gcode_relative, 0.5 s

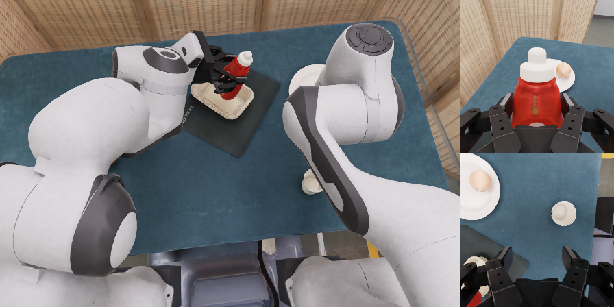R 360 -224 289, -2 0 -100, -100 -4 2, 64. L 551 -46 234, 25 -81 -53, -95 -30 1, 59. Camera 51 -2 1077, 30 -2 -95, -5 -100 0

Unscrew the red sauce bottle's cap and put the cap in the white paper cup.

T1 G91 G1 X102.6 Y34.6 Z-9.4 A-0.2 B-0.5 C0.2 S41.6
T2 G91 G1 X41.4 Y-71.1 Z-43.2 A-19.1 B-5.9 C1.8 S18.8
